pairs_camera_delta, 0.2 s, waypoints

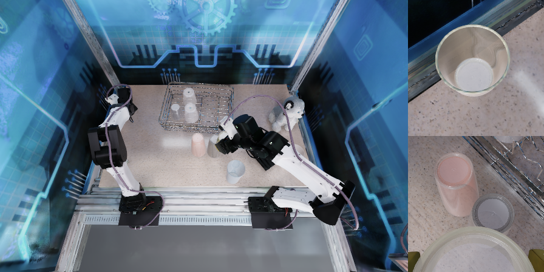R 84 12 803, -50 -6 86, 69 -63 36, 62. L -448 -122 1030, -55 -2 83, 62 -68 39, 93. Camera 957, 0 -50 -87

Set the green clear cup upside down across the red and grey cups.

R: position x=-3 y=-5 z=-2 rotation rx=+0.8 ry=-0.8 rz=+0.7 grip=-10 | L: grip=+1
